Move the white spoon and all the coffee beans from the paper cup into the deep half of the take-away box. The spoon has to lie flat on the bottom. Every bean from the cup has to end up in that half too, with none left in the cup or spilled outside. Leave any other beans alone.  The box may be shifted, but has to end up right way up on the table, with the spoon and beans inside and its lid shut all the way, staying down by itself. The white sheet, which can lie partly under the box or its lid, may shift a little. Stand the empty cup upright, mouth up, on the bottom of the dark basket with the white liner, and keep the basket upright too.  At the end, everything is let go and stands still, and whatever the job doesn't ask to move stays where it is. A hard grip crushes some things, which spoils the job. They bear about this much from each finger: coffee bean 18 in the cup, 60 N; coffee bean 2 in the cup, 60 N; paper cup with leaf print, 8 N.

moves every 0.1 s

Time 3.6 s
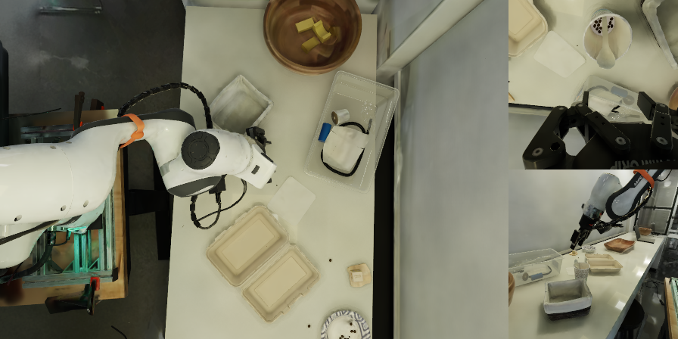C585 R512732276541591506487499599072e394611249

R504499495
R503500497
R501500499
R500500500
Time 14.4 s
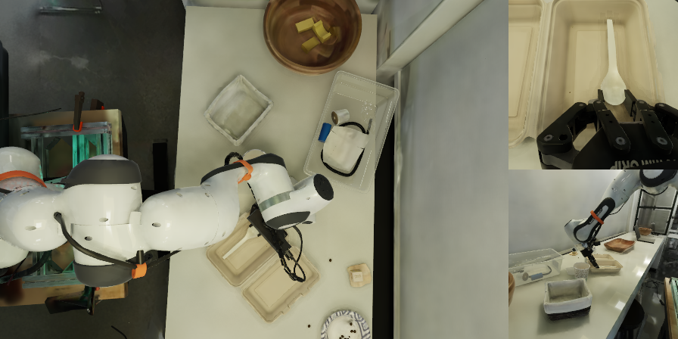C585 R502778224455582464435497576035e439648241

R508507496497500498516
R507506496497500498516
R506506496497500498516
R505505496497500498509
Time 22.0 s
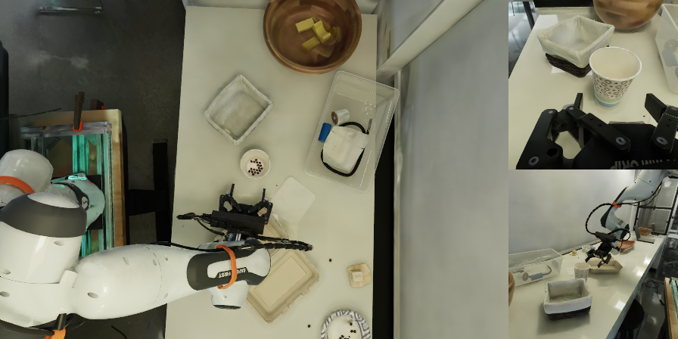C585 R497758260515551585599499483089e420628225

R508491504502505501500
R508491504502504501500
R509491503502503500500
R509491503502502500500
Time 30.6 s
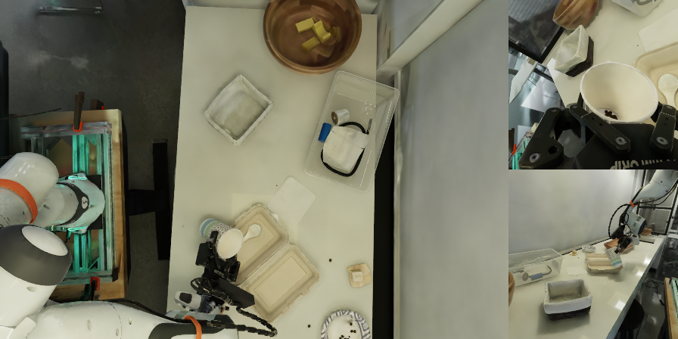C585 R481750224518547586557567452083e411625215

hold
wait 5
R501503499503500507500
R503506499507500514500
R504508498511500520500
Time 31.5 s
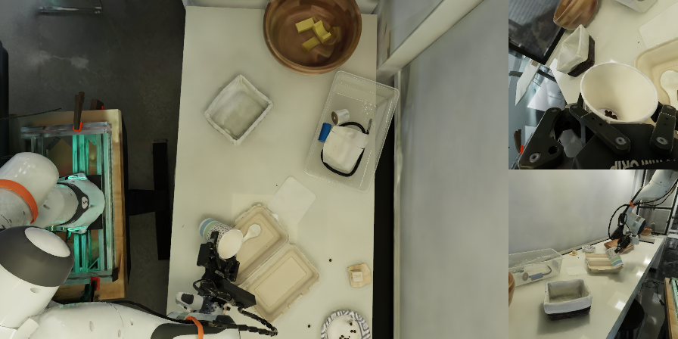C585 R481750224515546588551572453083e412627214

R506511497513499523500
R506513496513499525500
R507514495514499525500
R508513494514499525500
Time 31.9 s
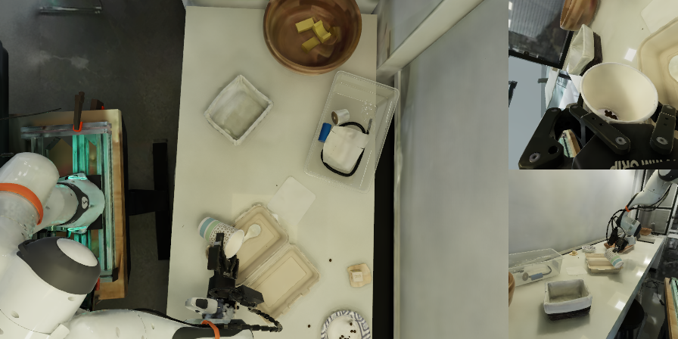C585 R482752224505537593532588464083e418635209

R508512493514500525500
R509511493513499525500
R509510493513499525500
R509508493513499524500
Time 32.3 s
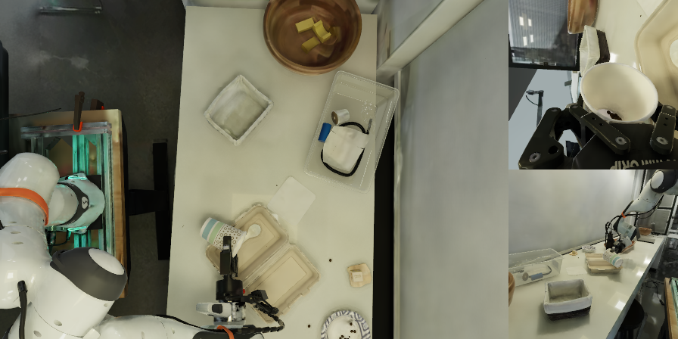C585 R484755223498524597508597476083e424646204

R509506493512499523500
R509504493512499522500
R510502493512499521500
R511501493511499520500
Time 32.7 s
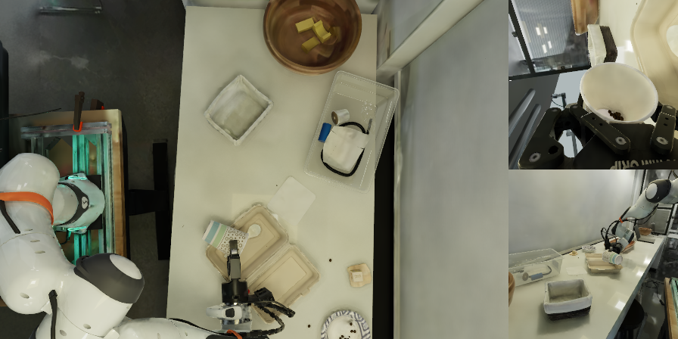C585 R485755221493512599485598487083e428657200

R513500494511500520500
R514499495511500519500
R515498496512501518500
R514499496510501514500
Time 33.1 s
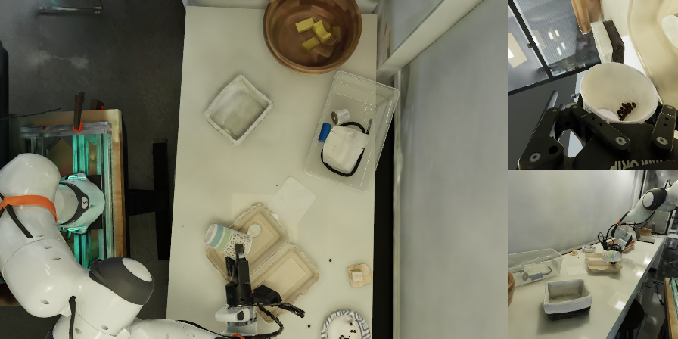C585 R487755220491501600465594495083e430666197

R512500497508501510500
R510500498505501506500
R508499500504501503500
R508498501503501501500
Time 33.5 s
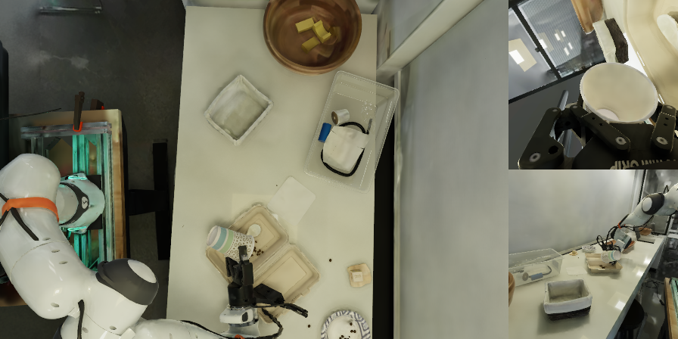C585 R488755219491497600458591499083e430671195

R507498502
R506498502
R505500502
R503501501
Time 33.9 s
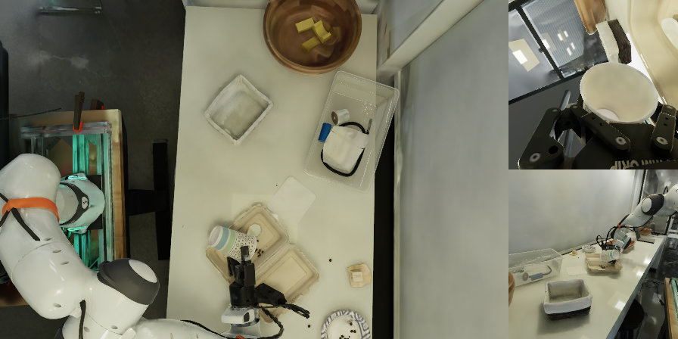C585 R489754219492495600459591501083e430672195

R501501501
hold
hold
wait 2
R496499502495500492500
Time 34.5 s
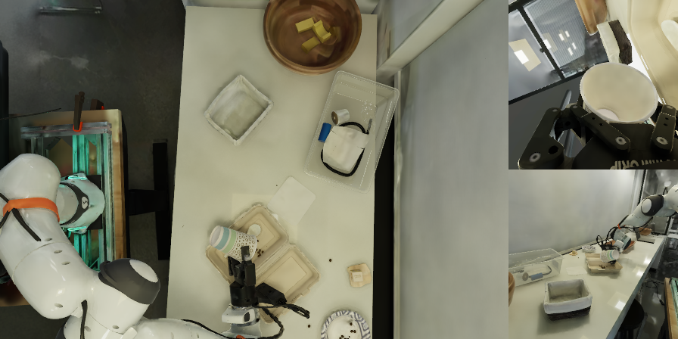C585 R490754219492494600459591502083e430672195

R493497504492500485500
R490496505488500478500
R485494507485500475500
R481492508483499474500
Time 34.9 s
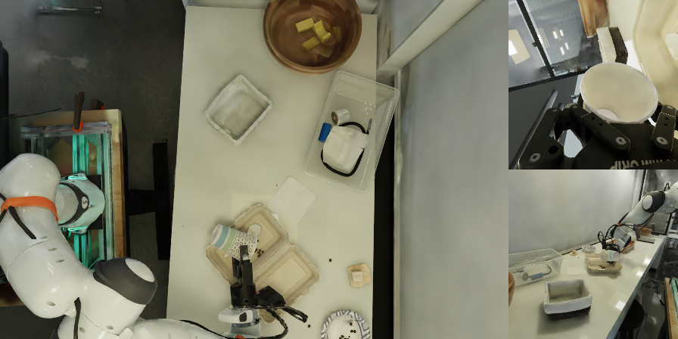C585 R490754219493502600477597496083e430666197

R478490509482499474500
R477488509482499474500
R477487509483500474500
R476487509483500473500
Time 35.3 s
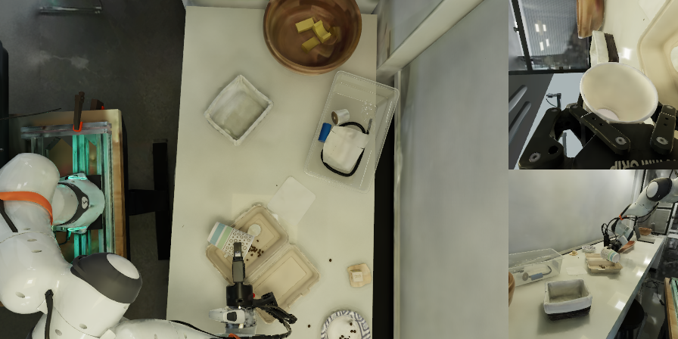C585 R489751221497517598502598483083e427652201

R476487509483500473500
R476485513482499473500
R477482516482499474500
R480474530483499475500
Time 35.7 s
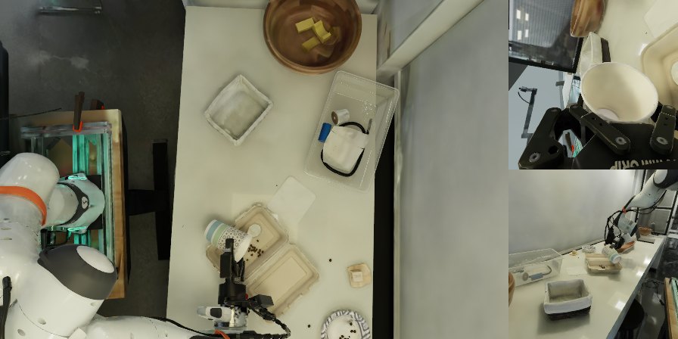C585 R487747223503531595527591470083e420638207

R484466542483500475500
R489459557484501477500
R490456567485501478500
R489463566486501481500
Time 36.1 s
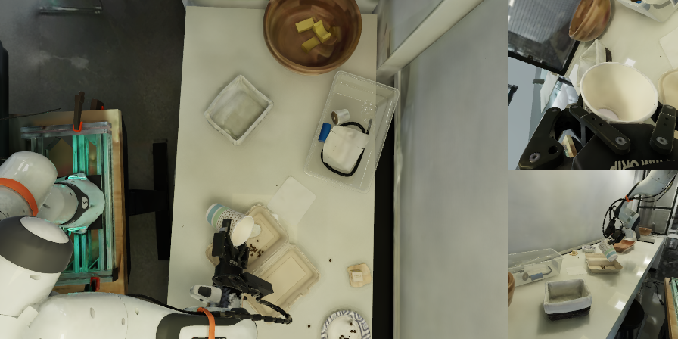C585 R488738234510539592544581461083e412625218

R487472560487502483500
R487480553488502484500
R486489537490502488500
R487494535490502488500
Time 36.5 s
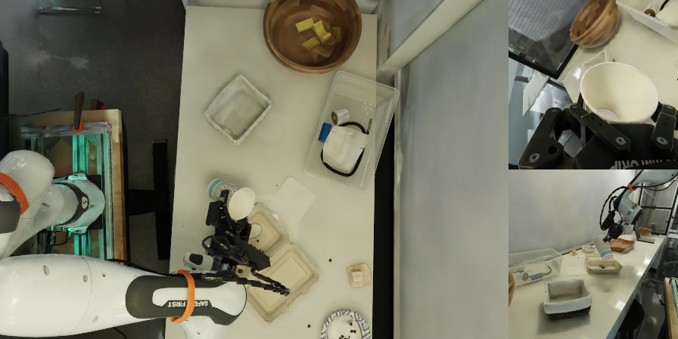C585 R489729253517545588555569454083e400614230

R490497536490502488500
R492498542490502486500
R491499535491501489500
R490500536490500488500
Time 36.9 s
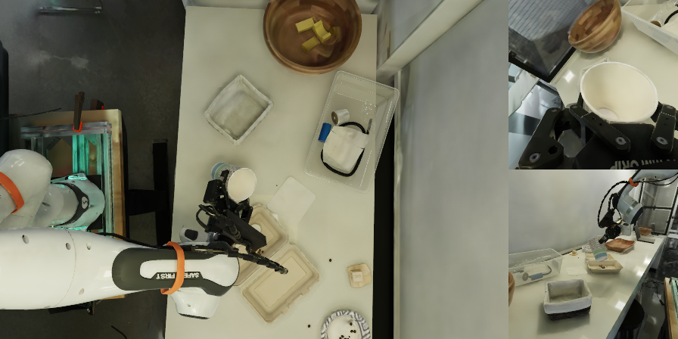C585 R490728265524547585562561450083e395611236

R491500536489501487500
R493501540489501486500
R491501532490501489500
R490502533490501489500
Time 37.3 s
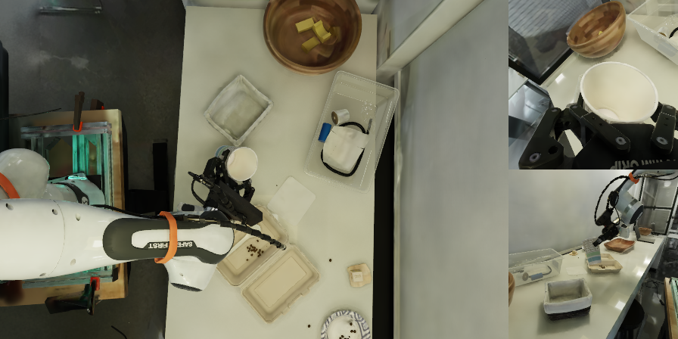C585 R492728278530549582567550446083e391610241

R492502534489501487500
R493503538488501486500
R491503530489500489500
R491504531489500489500
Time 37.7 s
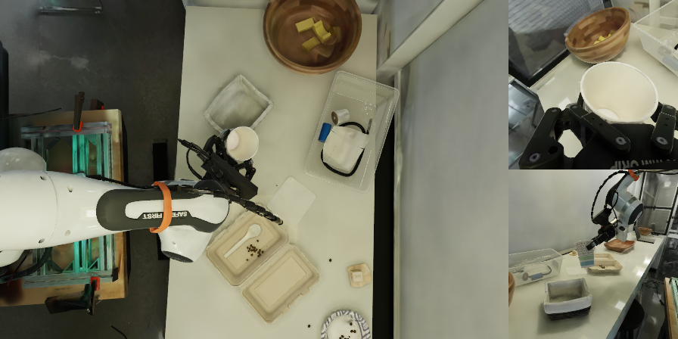C585 R493728290536550579572539442083e389609246

R493505531489501488500
R495506535489501486500
R492507527490500489500
R493509528490500489500
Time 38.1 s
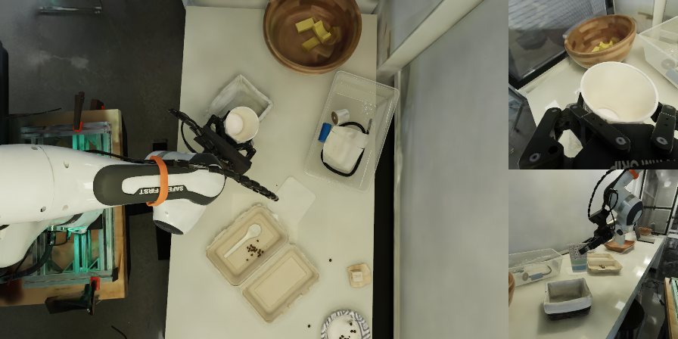C585 R493728302543550576575527440083e388609249

R495512529489500488500
R497514531489500488500
R498515527489499490500
R500515524490499492500
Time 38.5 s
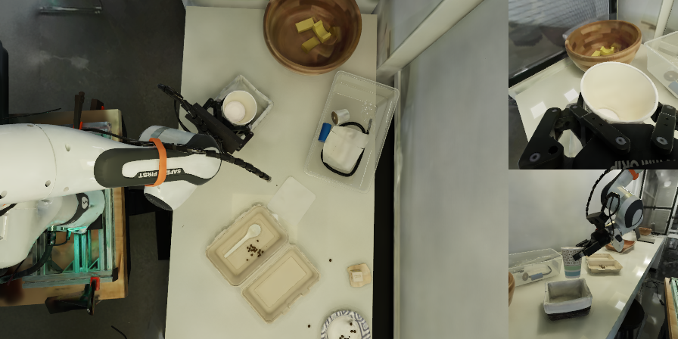C585 R493730313549549572577515438083e390609252

R502514518491500493500
R502514515492500494500
R501513512492500495500
R500513510492500496500
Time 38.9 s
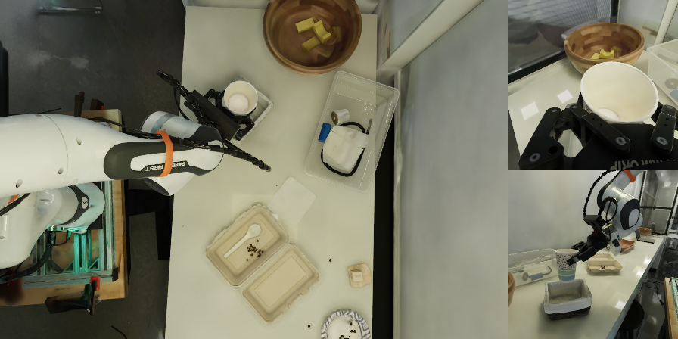C585 R494731319552548570577509437083e393610253

R499511507493500496500
R498510504493499497500
R497509503493499498500
R497509503493499498500
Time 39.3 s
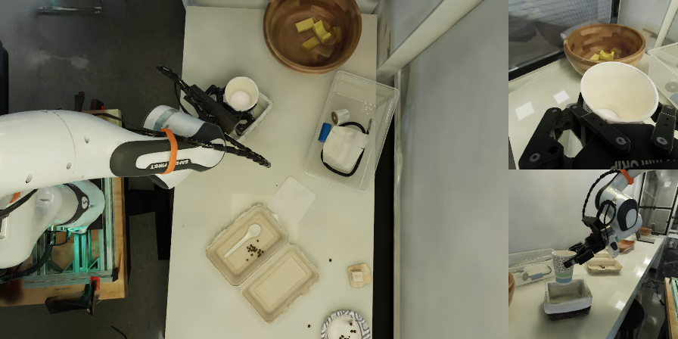C585 R495732322554547569577505436083e395611253

R497509505494499498500
R496509504494499498500
R495509501494499499500
R495508498494499499500
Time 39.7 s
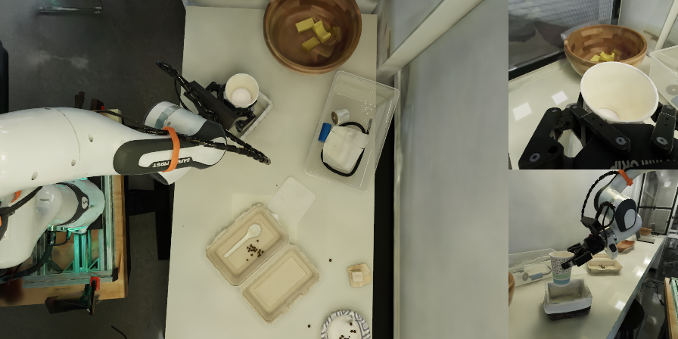C585 R495733324555547569577504436083e397612254

R495507497494500500500
R495507496494500500500
R495506496494499500500
R495505498496499500500
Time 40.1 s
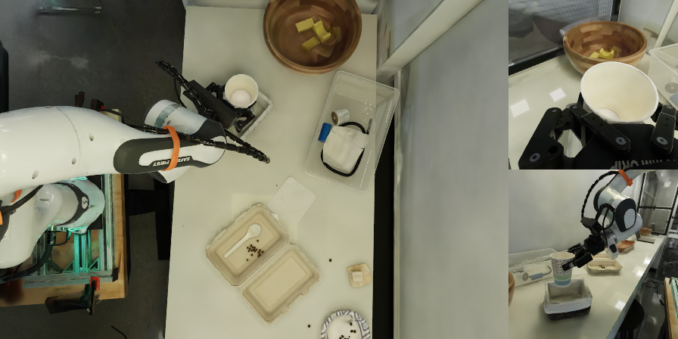C585 R495734323555549568577502436083e397612254

R497503498
R498501499
hold
hold
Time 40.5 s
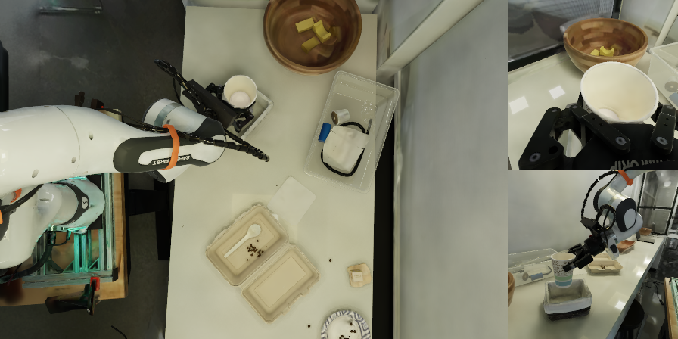C585 R494735323555550567577500437083e397612254

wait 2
R501514500
R502529500
R502534501500501500500
R505542502
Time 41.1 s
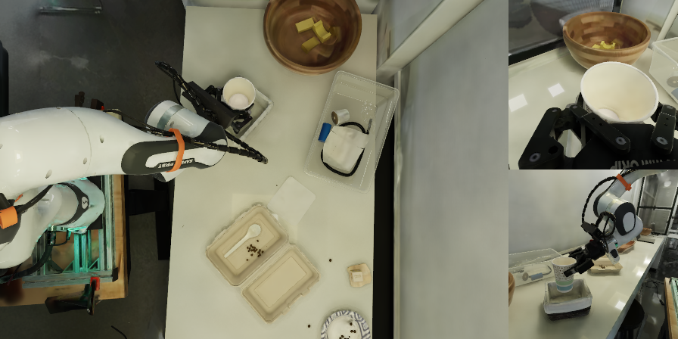C585 R493741323555552566577500436083e401614254

R508544502
R510540502
R510537501502501499500
R509532501
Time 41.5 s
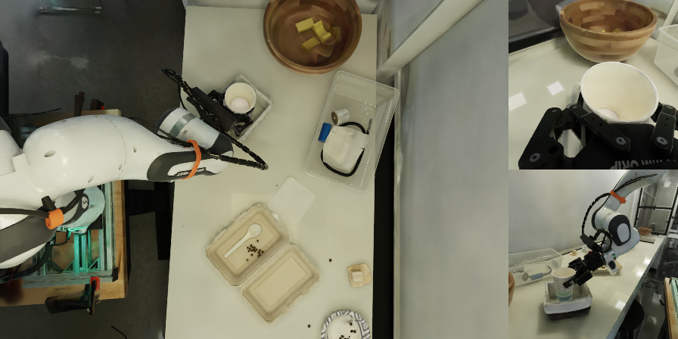C585 R493752323555552566577500436083e411619254

R508525501
R507521501
R507517501
R506514501
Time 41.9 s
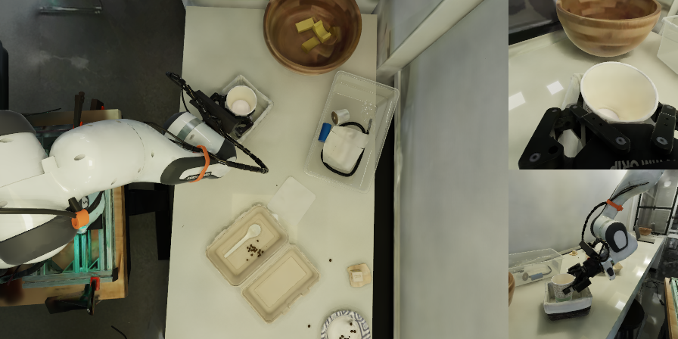C585 R494758323555552566577501436083e416622254

R506512501
R505509500
R505508500
R505509499
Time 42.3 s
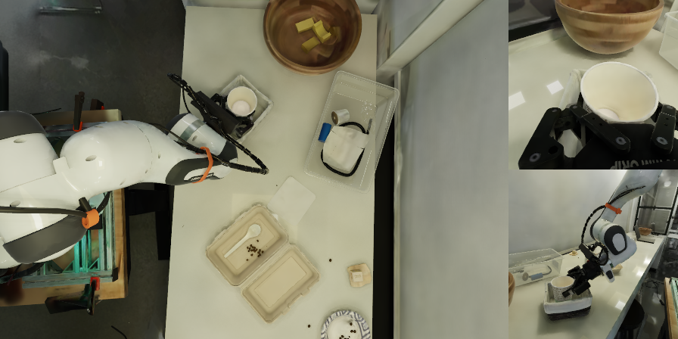C585 R494761324555552566577501436083e419624254

R505510499
R505509499
R505506500
R504504499
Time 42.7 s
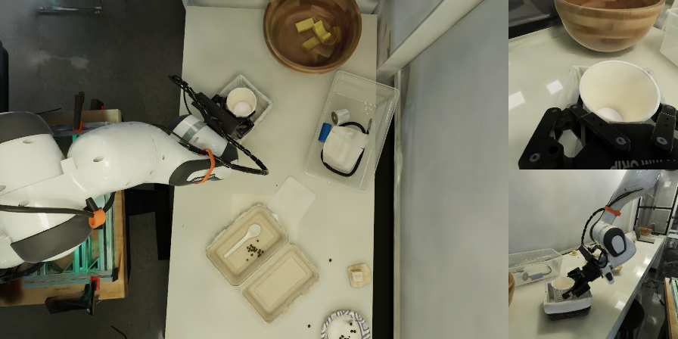C585 R494763324555552566577501436083e420626254

R504502499501501499506
R504501499501501498506
R504501499
R503501499
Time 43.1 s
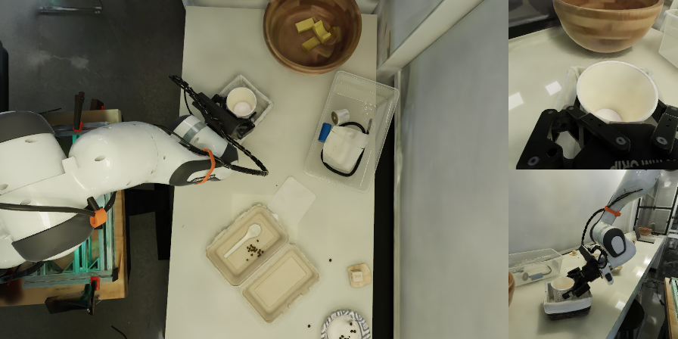C585 R495763324556551566576500435089e421626254

R501501499
hold
hold
hold
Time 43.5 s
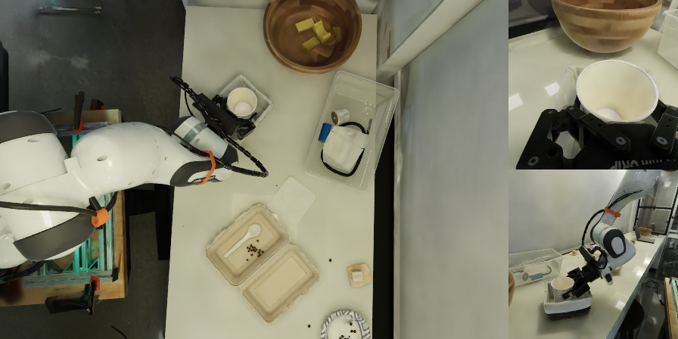C585 R495764323556550566576500435089e421626254

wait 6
R491492492
R483484484
R475473475
R470463466
R466450460
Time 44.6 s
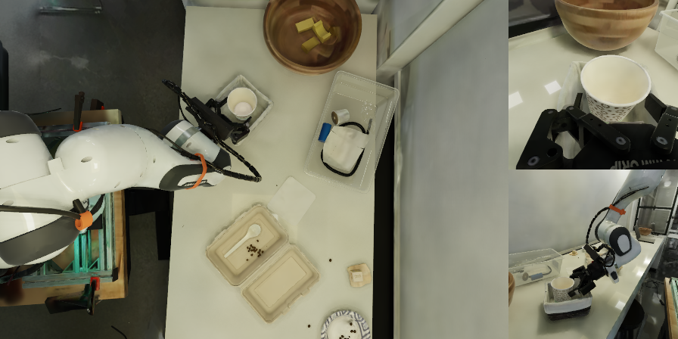C585 R491760318556551565576499435089e415622253

R463441457
R471449452502500501500
R479459449502500502500
R487472448503500502500
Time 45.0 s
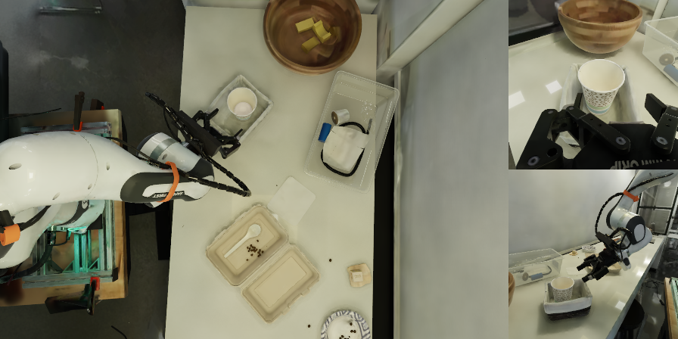C585 R485748306556551565576500435089e400613251

R495485448503501503500
R501494448503501504500
R504499450503501504500
R504500463503501504500
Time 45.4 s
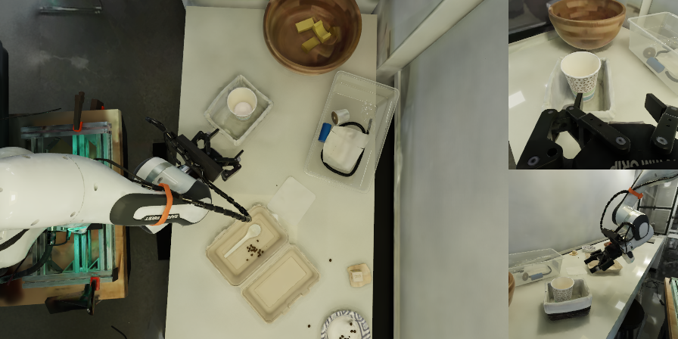C585 R486746291557551565575502434089e395611247

R505500463503501504500
R505502463503500504500
R507504457503500505500
R507504464503500504500
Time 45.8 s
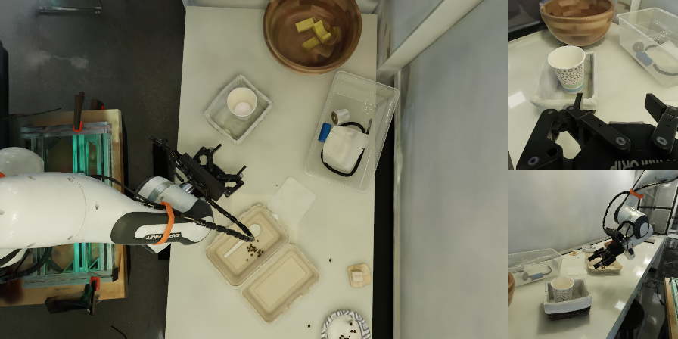C585 R488747280556551565574504433089e396611244

R510505462503501504500
R511506461503500504500
R513507457504500505500
R511506464503500504500
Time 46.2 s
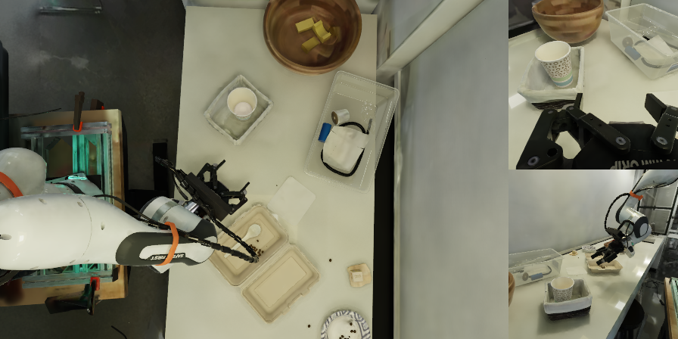C585 R490747268556551566573507432089e398612240

R512507462503501505500
R511508461503500505500
R513508456503500505500
R511507464503500504500
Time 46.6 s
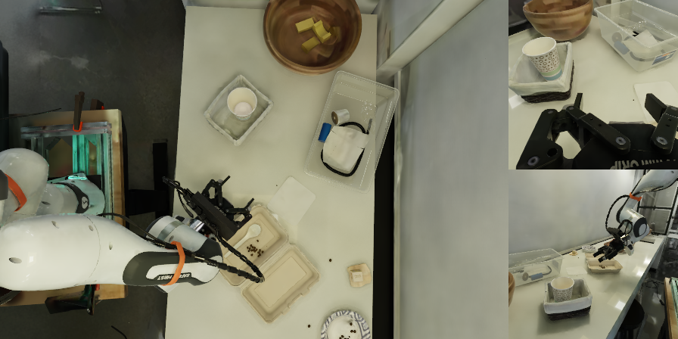C585 R494749257556551566572509432089e401614236

R511508462503500504472
R511508460504500505472
R512508455504500506476
R510507463503500505486
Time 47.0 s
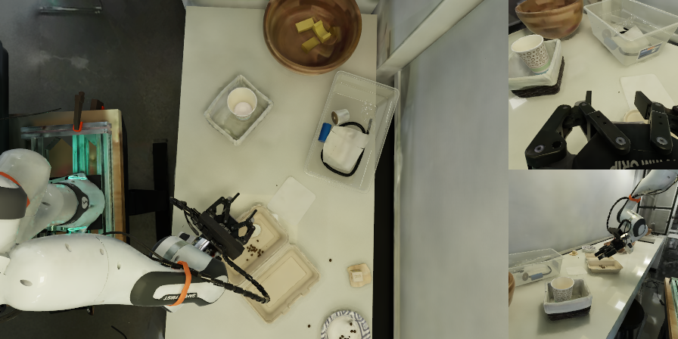C585 R497750246555551566571512431063e404616232

R511508461503500505495
R510509460503500505500
R512509455503500505500
R509508462503500505500
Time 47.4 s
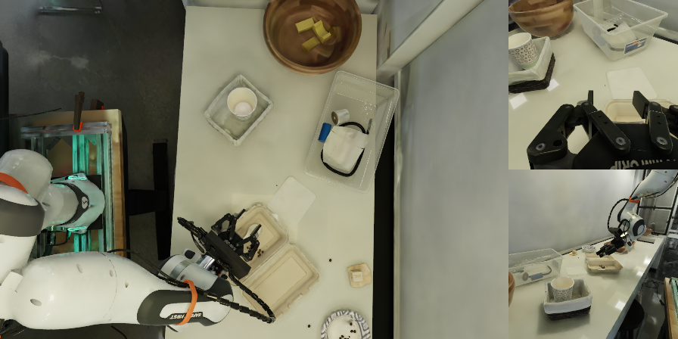C585 R500751235555551566570514430060e408619227

R510509461504500505500
R510509459504500505500
R511510454504500505500
R509509462503500505500
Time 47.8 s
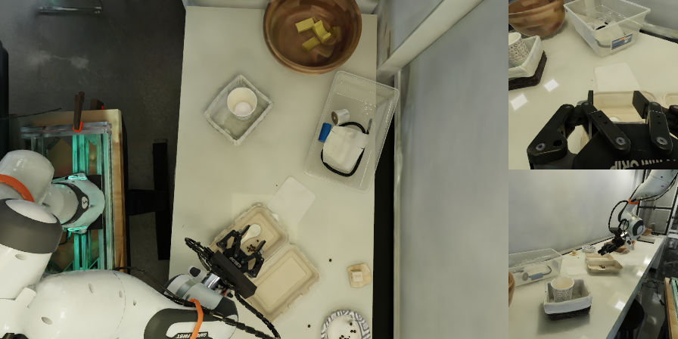C585 R503752223555551566569517430060e411622223

R509510460503500505500
R509510459503500505500
R510510454503500506500
R508509462503500505500
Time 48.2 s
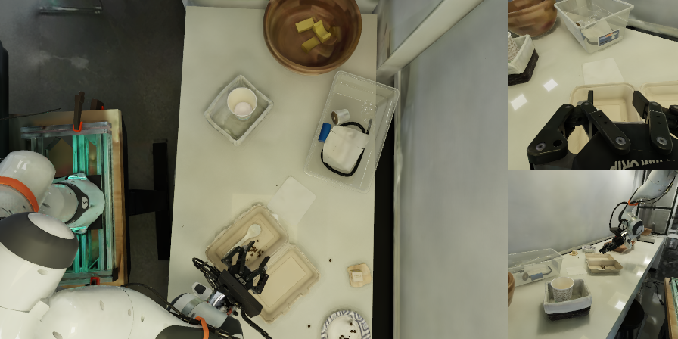C585 R506753212555552566568519429060e414626218

R508510460504500505500
R508510458504499505500
R509511453504499506500
R507510461503499505500
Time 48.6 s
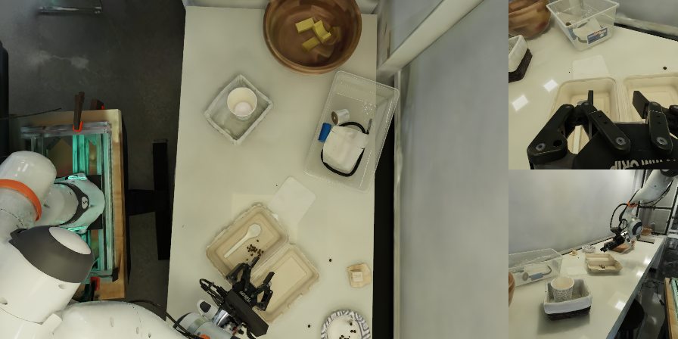C585 R509754201554551567567522429060e417631213

R508511459503500505500
R508512458503500506500
R509512453504500506500
R507511461503500506500
